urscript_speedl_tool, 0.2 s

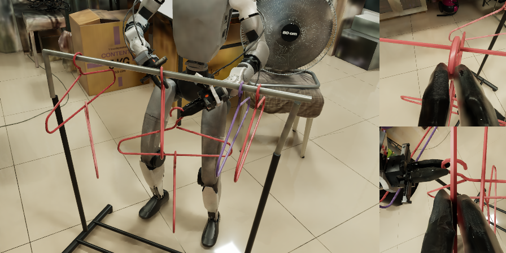R -61 486 959, 51 45 -73, -79 57 -21, 6. L 8 534 880, -85 45 -26, -26 6 96, 6. Camera 1317, 3 55 83, 100 -5 0

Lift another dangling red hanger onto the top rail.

speedl(in_tool([0.000, 0.000, 0.000, 0.00, 0.00, 0.00]), a=5) # right
rq_move(255) # right
speedl(in_tool([0.000, -0.001, 0.001, 0.00, 0.00, 0.00]), a=5) # left
rq_move(255) # left
